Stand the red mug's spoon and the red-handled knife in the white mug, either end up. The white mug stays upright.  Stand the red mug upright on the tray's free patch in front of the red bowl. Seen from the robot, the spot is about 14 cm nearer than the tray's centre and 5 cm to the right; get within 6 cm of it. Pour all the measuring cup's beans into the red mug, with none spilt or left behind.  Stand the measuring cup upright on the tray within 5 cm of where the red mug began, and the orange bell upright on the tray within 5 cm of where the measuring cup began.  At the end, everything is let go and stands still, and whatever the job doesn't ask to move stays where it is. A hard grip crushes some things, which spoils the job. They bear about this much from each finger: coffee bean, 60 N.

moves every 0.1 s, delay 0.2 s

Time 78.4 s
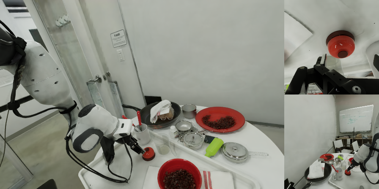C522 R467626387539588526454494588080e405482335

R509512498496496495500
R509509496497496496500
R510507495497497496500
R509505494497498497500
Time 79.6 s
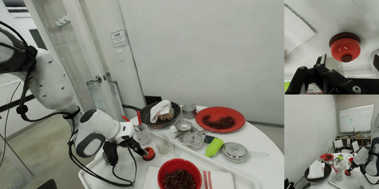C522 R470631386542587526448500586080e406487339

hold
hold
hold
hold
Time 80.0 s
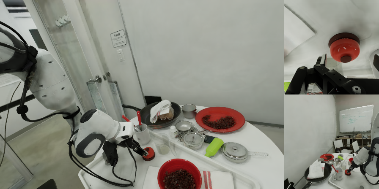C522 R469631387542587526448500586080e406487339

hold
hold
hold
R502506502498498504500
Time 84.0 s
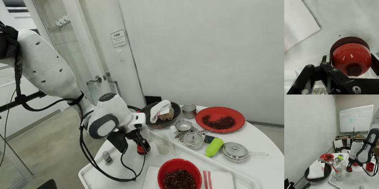C522 R471628386520597516437500578066e406480332

R502503501
R502502501
R502502501
R502502501
R502502501
R502502501
R502502501
R502502501
R502502501
R502502501
R502502502
R502501502
R502501502
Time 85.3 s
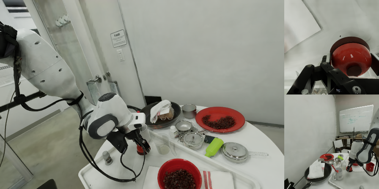C522 R471628386520597516437500578066e406480331

R502500502
hold
hold
hold
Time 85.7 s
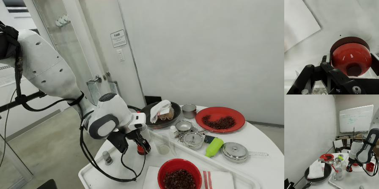C522 R472628386520597516437500578066e406481332

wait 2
R488501490
R477501481
R465502471
R457500465
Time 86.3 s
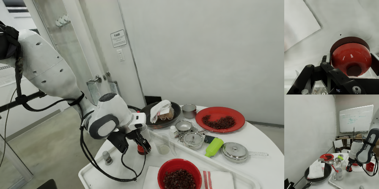C522 R471629386520597516437500578066e406480332

R456496464
R455492463501501500490
R455489462
R456489463
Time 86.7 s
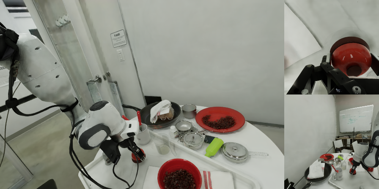C522 R462632378521597516437501578065e406479331

R456489462
R456490461
R458490462
R458494462
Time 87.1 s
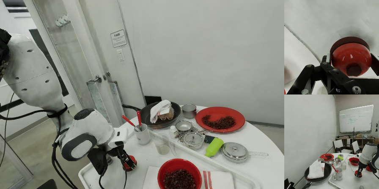C522 R451632370521596517437500577065e405476328

R459497463501501500490
R462499465
R471498472
R480505479
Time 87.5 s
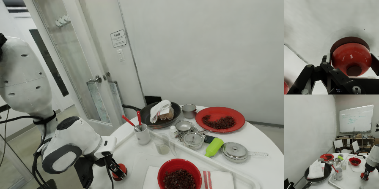C522 R441633361521596517437500578065e405475326

R487510486
R490515489
R491516490
R493515491
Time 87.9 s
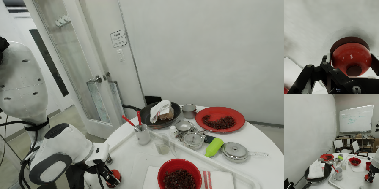C522 R435635356521596518437500577065e406476326

R494513493
R496511495
R497510496
R497510496
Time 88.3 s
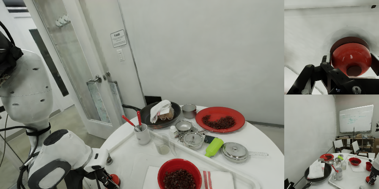C522 R433639354521596518437500578065e409480328

R498509496
R499506496
R499503497
R499501497
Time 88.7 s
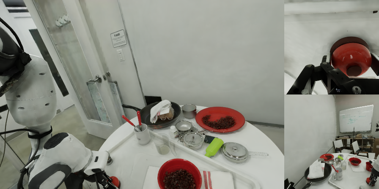C522 R432642354521596518437500578065e411483330

R499501497
R499501497
R499501497
R499501497
R499501497
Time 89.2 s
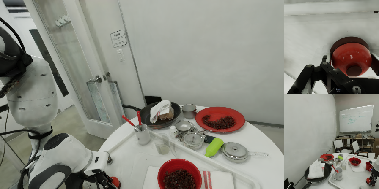C522 R432642354521596518437499578065e412484330

R499501497
R499501498
R499501498500500500518
R499501498500500500518
R499501498500500500518
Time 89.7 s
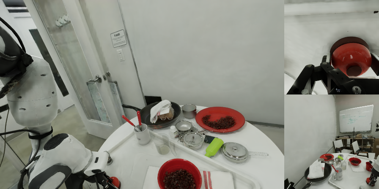C522 R432642354521596518437499578065e412484330

R499500499500500500512
R500498501
R501496503
R501496503
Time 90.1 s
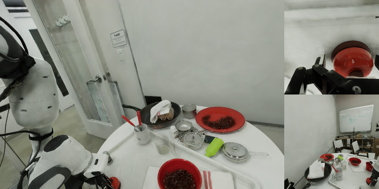C522 R432643352521596517438499578083e413485330

R501497502
R501497502
R501497502
R501497501
R501497501
R500485500
